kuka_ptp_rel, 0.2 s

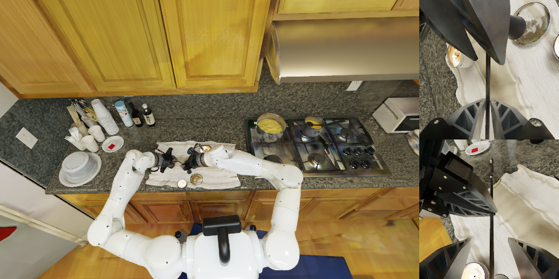R joints 5 -62 0 -94 122 38 -20, 495 174 163, 33 68 -65, 75 -61 -25, 40. L joints 23 -23 -39 -96 -3 -12 -69, 526 219 150, 44 -48 -76, -64 42 -64, 3. Camera -109 32 1116, 63 -2 -78, -6 -100 -2

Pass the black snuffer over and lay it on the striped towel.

R: PTP_REL {A1 -0.36, A2 -0.87, A3 -0.22, A4 0.99, A5 -0.53, A6 -0.23, A7 0.35}
R: GRIP(39.8)
L: GRIP(0.0)
